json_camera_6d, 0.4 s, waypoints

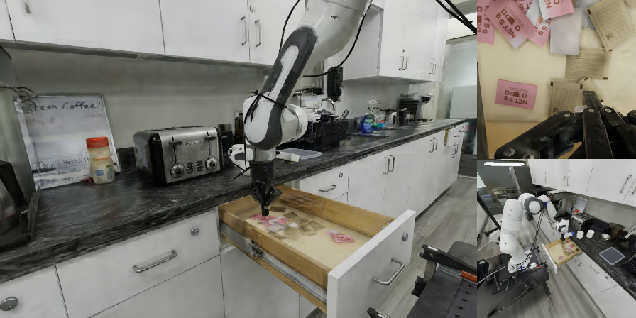R 83 163 711, 10 97 22, 61 12 -78, 0. Camera 248, -5 -98 -21
{"arm": {"position": [0.083, 0.163, 0.711], "rotation": [0.787, -0.211, 0.580, 0.609, 0.117, -0.784], "gripper": 0.000}}

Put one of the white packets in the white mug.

{"arm": {"position": [0.094, 0.208, 0.735], "rotation": [0.785, -0.259, 0.563, 0.603, 0.113, -0.789], "gripper": 0.000}}
